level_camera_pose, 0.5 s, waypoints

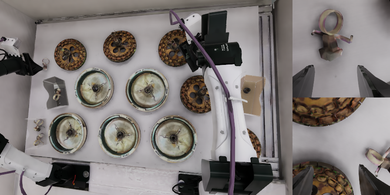R 76 586 195, -20 89 42, 86 -5 50, 49. L -667 627 216, 12 84 52, 98 -1 -21, 45. Camera 698, -19 98 9, 98 19 0
R519647299480589542586495550049 L333657304512584552598499479045

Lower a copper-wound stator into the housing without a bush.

R505641311497582557597490520050 L333657304512584552598499479046
